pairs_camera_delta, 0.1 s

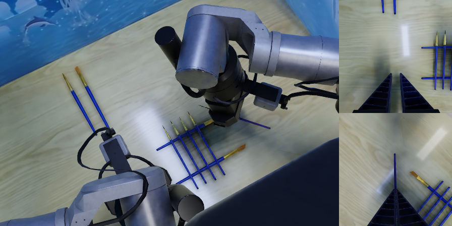R 149 7 853, 41 40 82, -32 90 -29, 4. L -67 143 792, -16 -1 99, 88 -46 14, 18. Camera 874, 0 -30 -95

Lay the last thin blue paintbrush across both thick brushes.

R: position x=-10 y=+5 z=-4 rotation rx=+0.1 ry=+3.0 rz=+9.0 grip=-4 | L: position x=+0 y=+0 z=+0 rotation rx=-0.1 ry=+0.0 rz=+0.0
